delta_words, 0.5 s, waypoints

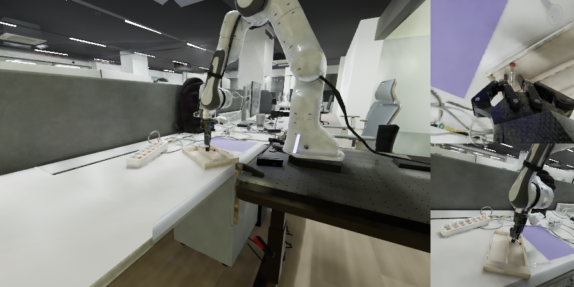R -39 279 1000, 0 100 0, -4 0 -100, 36. Camera 300, 0 24 97, 100 -1 0

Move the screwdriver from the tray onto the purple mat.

R up 14 away 1 ccw 1 close 35
